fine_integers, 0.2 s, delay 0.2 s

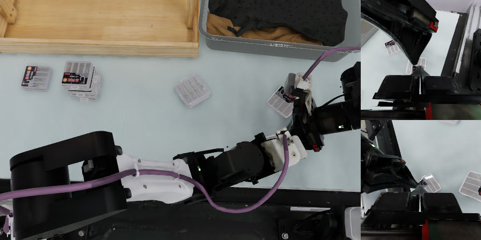R 196 -216 73, -1 81 -59, 85 -31 -43, 0. L 172 -204 56, 38 -85 -36, -92 -38 -8, 0. Camera 0 -1 708, 36 1 -93, 1 -100 -1
19631,-21589,7308,-19741,-10974,-5489,0,17225,-20410,5593,18039,-12745,12990,0

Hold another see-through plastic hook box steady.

19325,-21775,5648,-19757,-10926,-5199,0,17304,-19569,4097,18178,-13036,12777,55
